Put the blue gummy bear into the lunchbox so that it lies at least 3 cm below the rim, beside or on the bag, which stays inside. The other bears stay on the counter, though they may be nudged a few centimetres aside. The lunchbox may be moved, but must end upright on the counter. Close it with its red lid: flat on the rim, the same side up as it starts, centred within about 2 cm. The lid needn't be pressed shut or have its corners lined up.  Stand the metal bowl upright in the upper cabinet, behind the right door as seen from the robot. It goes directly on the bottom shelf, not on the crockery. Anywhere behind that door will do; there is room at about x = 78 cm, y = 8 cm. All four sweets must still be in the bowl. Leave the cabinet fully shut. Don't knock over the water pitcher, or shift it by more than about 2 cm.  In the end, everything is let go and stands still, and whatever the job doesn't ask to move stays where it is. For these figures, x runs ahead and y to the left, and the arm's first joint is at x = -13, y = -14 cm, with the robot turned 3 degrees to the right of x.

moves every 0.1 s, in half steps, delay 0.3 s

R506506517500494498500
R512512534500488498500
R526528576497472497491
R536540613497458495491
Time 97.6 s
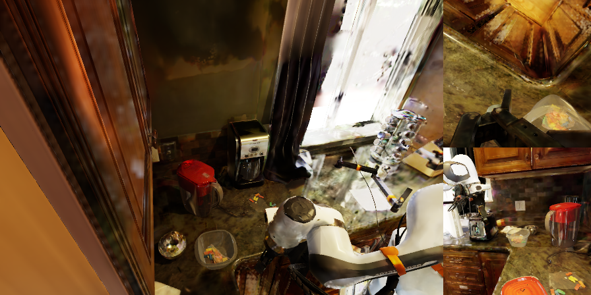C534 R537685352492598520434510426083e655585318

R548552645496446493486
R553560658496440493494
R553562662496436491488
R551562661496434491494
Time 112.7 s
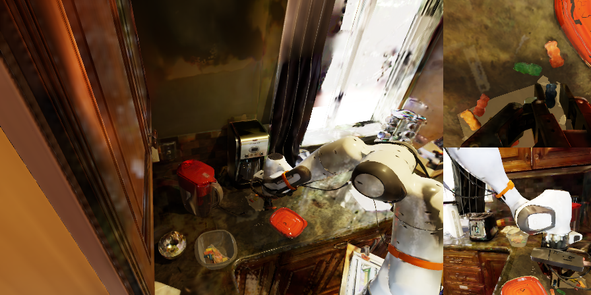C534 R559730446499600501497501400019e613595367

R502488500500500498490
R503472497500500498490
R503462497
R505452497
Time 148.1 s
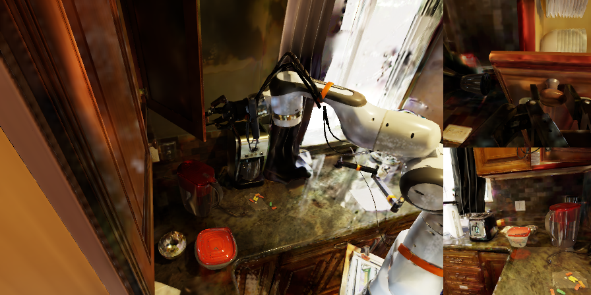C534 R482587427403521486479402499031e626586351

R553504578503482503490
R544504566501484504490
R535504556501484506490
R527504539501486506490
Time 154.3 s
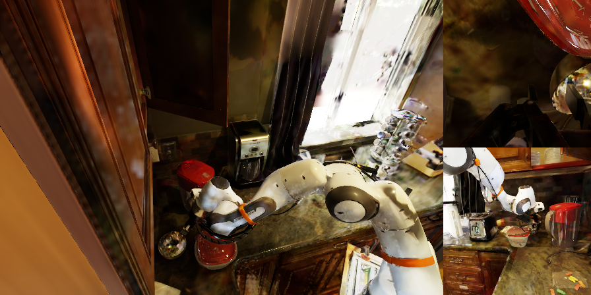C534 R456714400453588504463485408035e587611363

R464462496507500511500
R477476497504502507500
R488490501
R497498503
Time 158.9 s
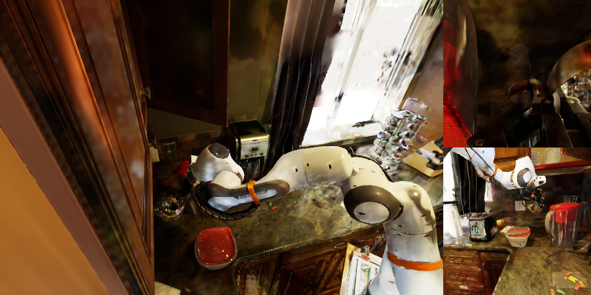C534 R454666411450584521442486420007e596601356

R547336534497530497493
R543336535498530498493
R532336532499528506493
R523334528500526516493
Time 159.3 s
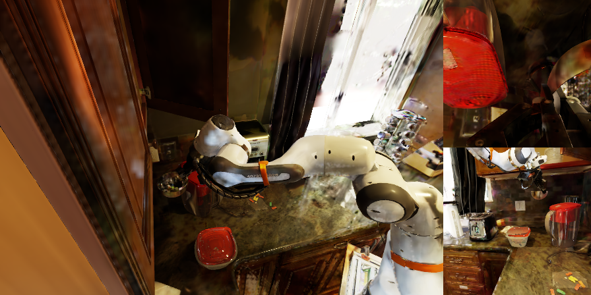C534 R461640417454584529430486430007e600597354

R504338516503518532493
R494342508504512546493
R483360498509506555493
R480378492509502559493
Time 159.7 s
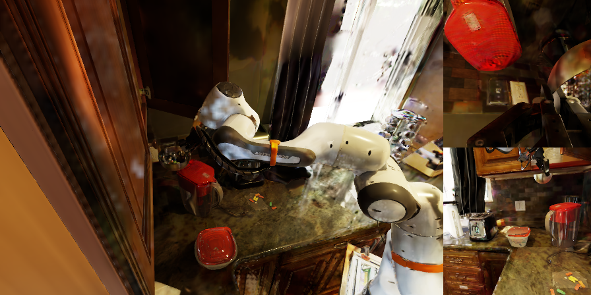C534 R464614423452580536422480441007e602596353

R487410487506500554493
R494434485504500546493
R505458487501498533493
R511474487501498522493
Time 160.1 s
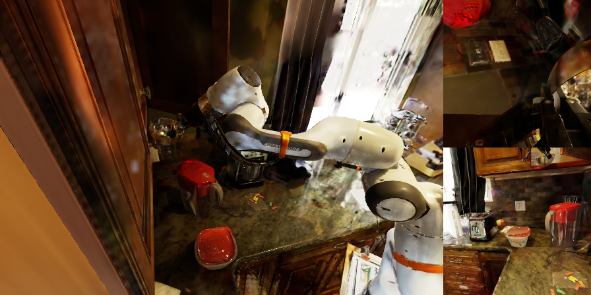C534 R459591424431559542430460441007e605594352

R516490490501498512493
R517498492499498506493
R517504492
R517504494
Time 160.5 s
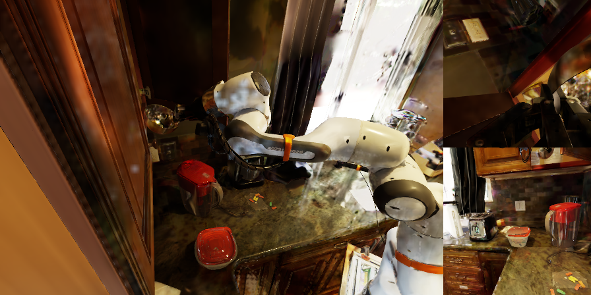C534 R457584423423547543436452440007e608592351

R517506494
R515504494
R513506493
R509504494
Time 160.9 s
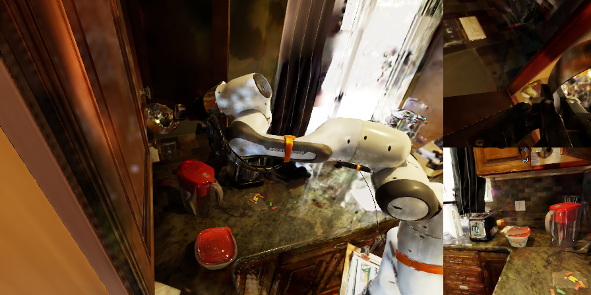C534 R457584423423546543437451440007e609591351

R505504493
R501502494
R497502497
R496500499
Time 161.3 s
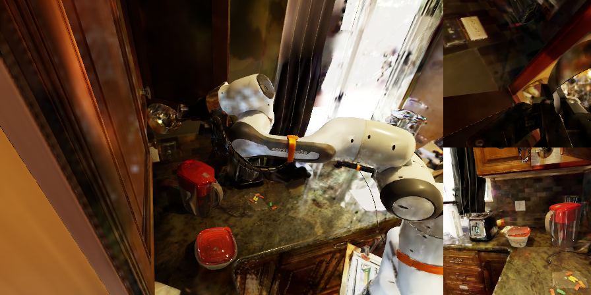C534 R459585423423546543437451440007e611591350

R496500501
R496498501
R496498501
R496498501
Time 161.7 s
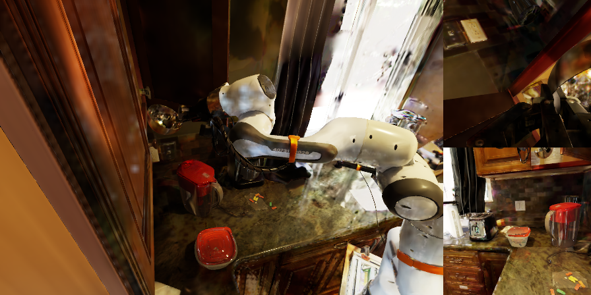C534 R459585422423547543437450440007e612590350

R497498503
R497498503
R497498503
R497498503
R496498501
R496498501
R481500496
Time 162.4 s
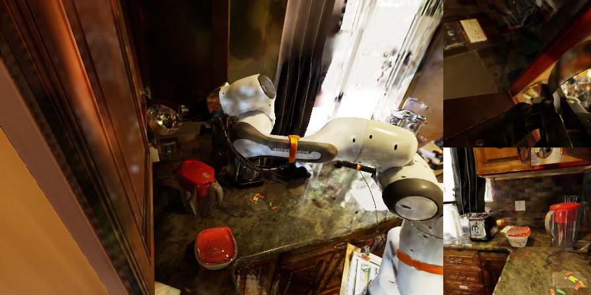C534 R459585422422547542437450440007e611590350

R463500492
R430502483
R402506477
R385508473
R377508475
R391504482500508500493
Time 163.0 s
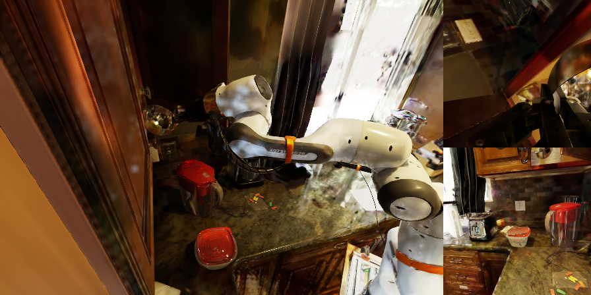C534 R453585419421546541439450438007e606594351

R409500490500508500493
R434500497500510500493
R453502501502510502493
R467506501502510502493e446562506
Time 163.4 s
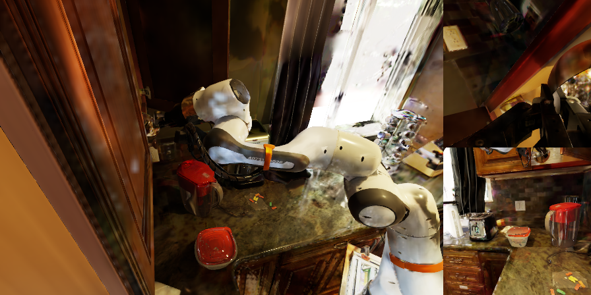C534 R438588414421547539439450438007e592603354

R475512500502510502493
R483514498502508500493
R487516497500508498493
R493510497500508498493
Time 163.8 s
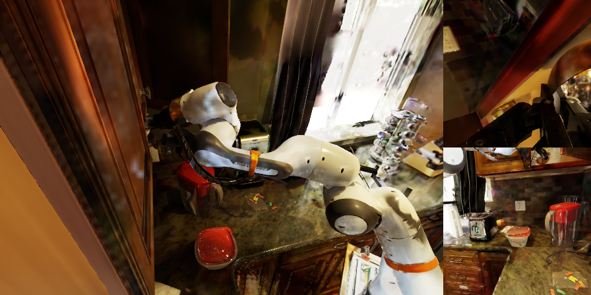C534 R431589414421546540440450438007e584612356

R497504497500508498493
R499502496500508498493
R501502496500508498493
R503502495500508498493
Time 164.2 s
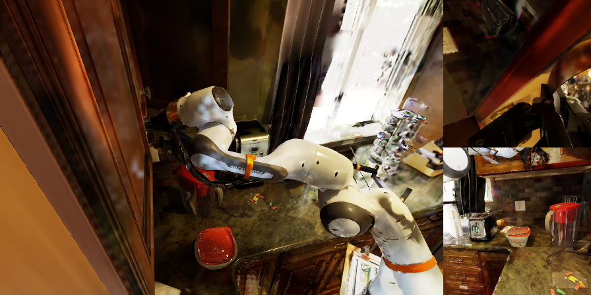C534 R430591414421546540440450438007e581615356

R503504495500508498493
R503502495502508498493
hold
hold
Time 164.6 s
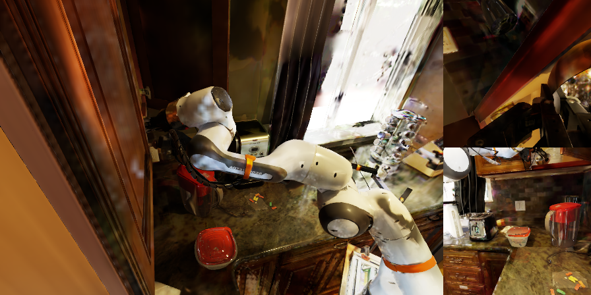C534 R429591414421546541439450439007e581615356

R501502504
R501502506
R501502504
hold
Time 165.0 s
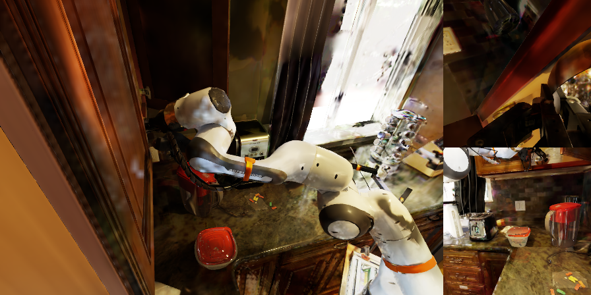C534 R430591413422547543437450440007e581615355

hold
hold
hold
R498502500500498500520
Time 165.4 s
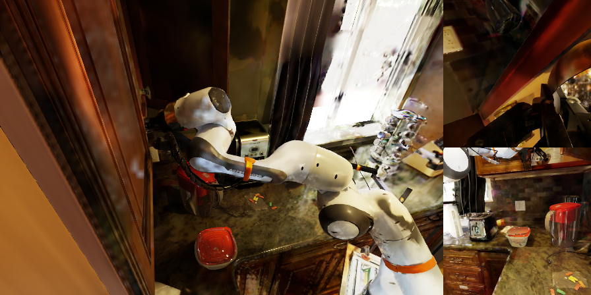C534 R430591414423547543437451440007e581616356

R498500502500498500520
R498500502500498500519
R498498502500498500510
hold
R500496502
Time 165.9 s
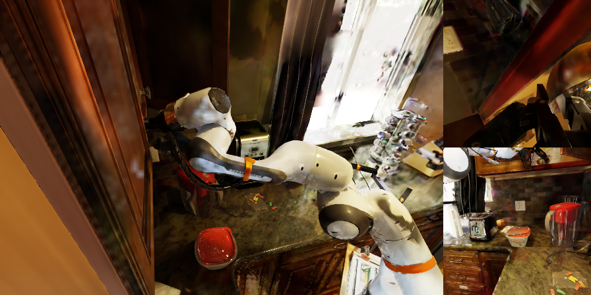C534 R430591414423547543437451440020e581616356

R506484499
R514474497
R523458493
R530446489
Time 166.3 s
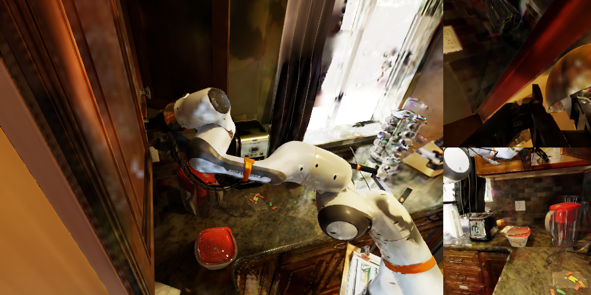C534 R430591414423546543437451440026e580616356

R544450486507490496500
R557454481513482493500
R578466474524472488500
R595476466533462484500
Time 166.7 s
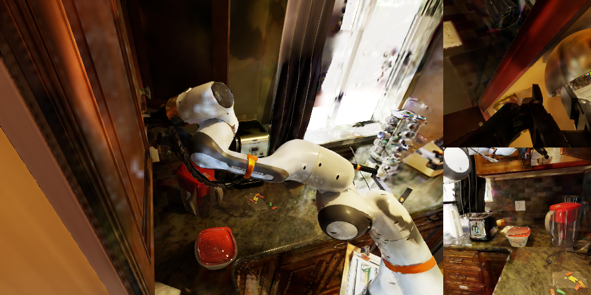C534 R433584414422545544437451440026e582614355

R613486456539454481500
R623498447542452478500
R626510442544452476500
R626516440544454478500
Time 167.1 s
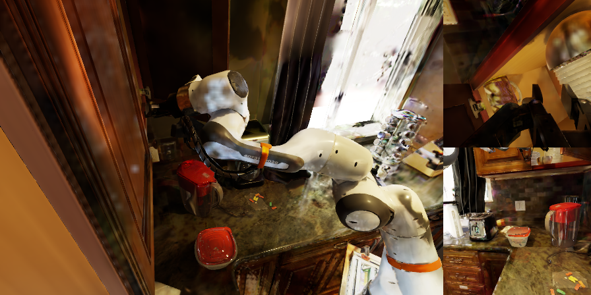C534 R441574414418541540445464425026e593603354

R612516444539460481500
R601514450534466486500
R579516459524476490500
R560516468519482494500
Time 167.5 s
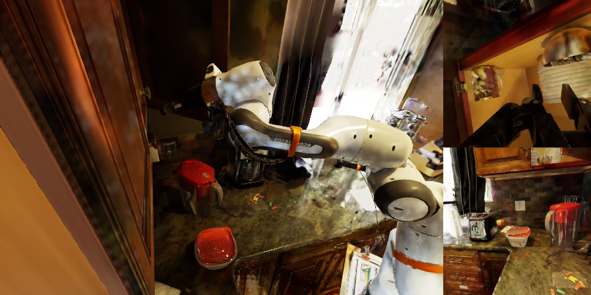C534 R455572410414542530461487409026e610591350

R539518475512488497500
R526516480508492498500
R517514484504496501500
R513510485
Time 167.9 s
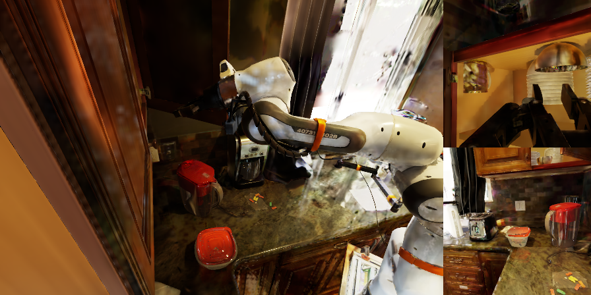C534 R464571407414543526470498405026e619587346

R513508485
R513506485
R513508487
R510512491
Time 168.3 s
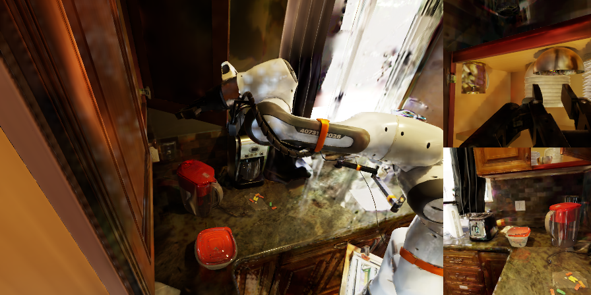C534 R464572406414543526471499404026e621586345

R505512497
R502508500
R498504502
hold
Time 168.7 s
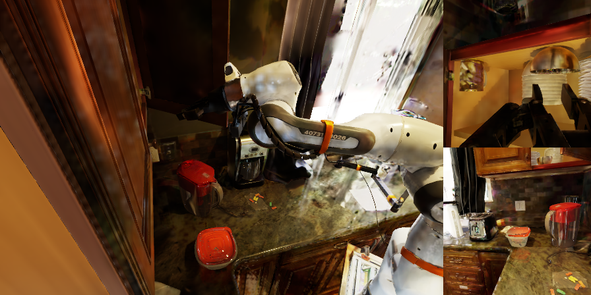C534 R466573404413542525472500404026e623586344

R496498501
R496496501
R496496501
R496496501
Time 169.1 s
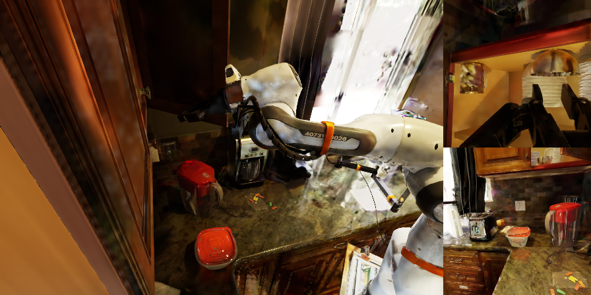C534 R466574404413543525472500404026e623585344

R496496501
R496496501
R496496501
R496496501
R496498501
R496498501
R496500501
R496502501
R496502501
R496502501
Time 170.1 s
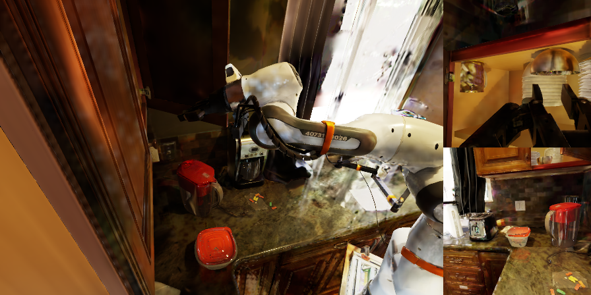C534 R466573404413542525472500404026e623585344

hold
hold
hold
hold
hold
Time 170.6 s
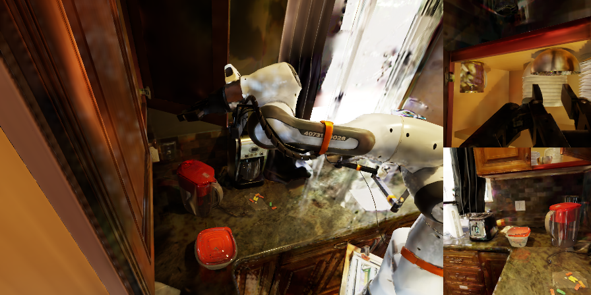C534 R466573405413542525472500404026e623585344

R518500508
R535500517500496500500
R577498540500494500492
R616498560502492500492
R654502573502492498487
R677506574501490496493
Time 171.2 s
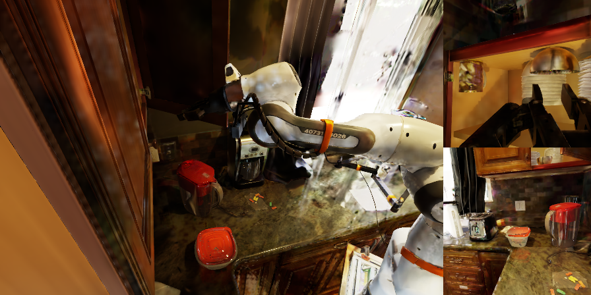C534 R467572406412541523474499403024e625585344

R684510571501490496488
R686514568502488498493
R672518580500488498490
R656520591500490498500
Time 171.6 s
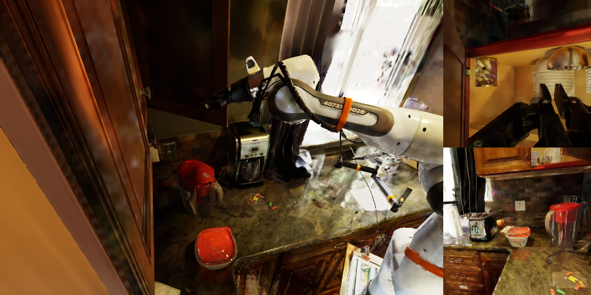C534 R487570420411540520478499402009e633583342

R618520604500492498500
R583520612
R523516601
R474510594
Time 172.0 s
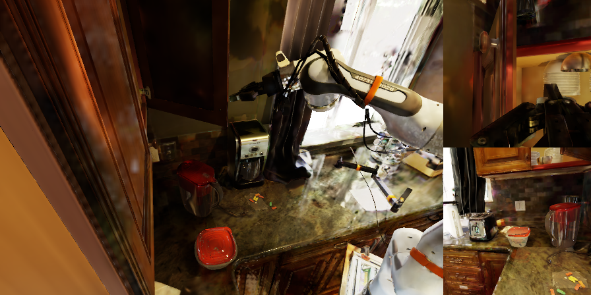C534 R511570436410540516483500402000e641583341

R429506576
R403506561
R410504545
R427500531
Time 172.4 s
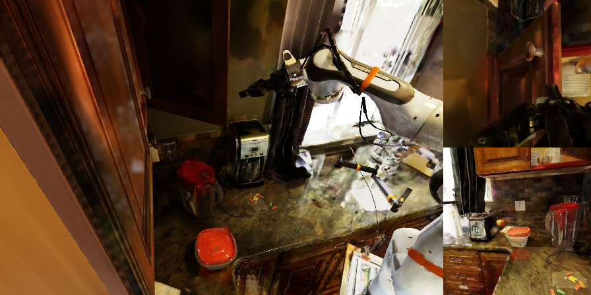C534 R513571449410540514484500401000e637584346

R454494513
R473492498
R484490485494504499500
R491494479494504499500
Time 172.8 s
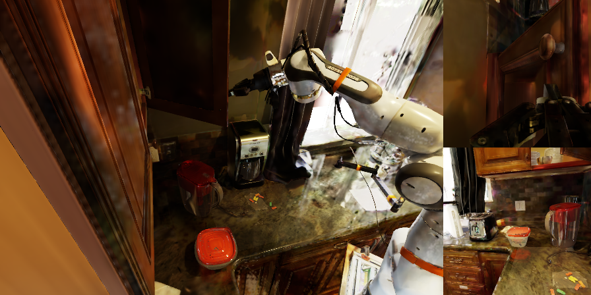C534 R500573453410541514486502401000e627586353

R486498464494504499500
R481502451496506499500
R464502424498506498500
R452506398497506497500
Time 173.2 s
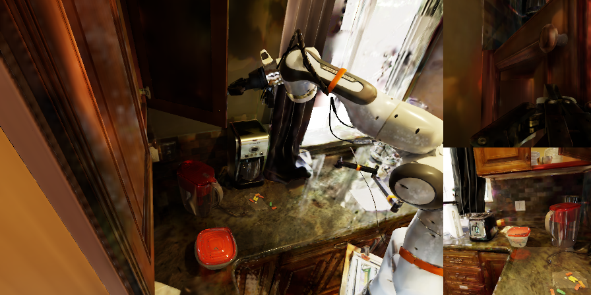C534 R496571450409540512487501401000e625587353

R440508380495506497500
R435510375495506497500
R428512381496506499500
R424512390498506498500
